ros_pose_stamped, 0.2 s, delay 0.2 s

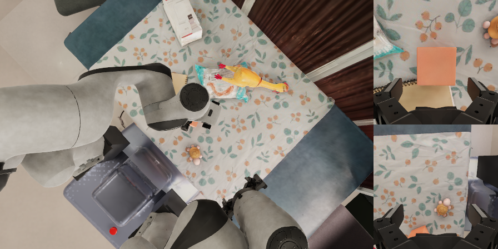R 334 -244 315, 2 2 -100, -100 -1 -2, 85. L 411 33 138, 0 1 -100, -90 -43 0, 85. Camera 332 -28 974, 4 5 -100, 73 -69 0
right_pose: {position: {x: 0.3338, y: -0.2439, z: 0.3146}, orientation: {x: -0.709, y: 0.705, z: 0.001, w: 0.016}}
right_gripper: {position: 0.0850}
left_pose: {position: {x: 0.4112, y: 0.0330, z: 0.1385}, orientation: {x: -0.845, y: 0.534, z: 0.002, w: 0.002}}
left_gripper: {position: 0.0849}

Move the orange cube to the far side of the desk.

left_pose: {position: {x: 0.4128, y: 0.0302, z: 0.1343}, orientation: {x: -0.846, y: 0.533, z: 0.003, w: 0.001}}
